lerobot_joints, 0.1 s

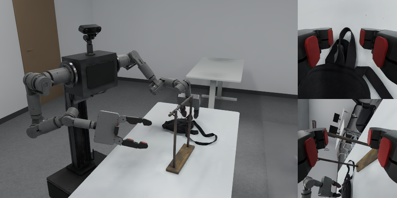R joints 89 -90 62 116 10 -35 -120, 638 -120 265, 81 56 -17, 6 -37 -93, 106. L joints -123 -71 121 -77 -2 119 -122, 476 715 45, -17 55 -82, 96 26 -3, 77. Torso joints 580. Base. Camera 1423 -1164 953, -56 75 -34, 80 60 0
{"right_j1.pos": 88.7, "right_j2.pos": -90.1, "right_j3.pos": 61.5, "right_j4.pos": 116.0, "right_j5.pos": 10.0, "right_j6.pos": -34.9, "right_j7.pos": -119.8, "right_grip.pos": 100, "left_j1.pos": -123.1, "left_j2.pos": -70.9, "left_j3.pos": 121.5, "left_j4.pos": -76.9, "left_j5.pos": -2.3, "left_j6.pos": 119.3, "left_j7.pos": -122.2, "left_grip.pos": 72, "t1.pos": 579.9, "forward.pos": 0.0, "left.pos": 0.0, "turn_left.pos": 0.0}

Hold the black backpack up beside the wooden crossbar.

{"right_j1.pos": 88.7, "right_j2.pos": -90.1, "right_j3.pos": 61.5, "right_j4.pos": 116.0, "right_j5.pos": 10.0, "right_j6.pos": -34.9, "right_j7.pos": -119.8, "right_grip.pos": 100, "left_j1.pos": -123.0, "left_j2.pos": -70.9, "left_j3.pos": 121.5, "left_j4.pos": -76.9, "left_j5.pos": -2.3, "left_j6.pos": 119.3, "left_j7.pos": -122.2, "left_grip.pos": 80, "t1.pos": 579.9, "forward.pos": 0.0, "left.pos": 0.0, "turn_left.pos": 0.0}
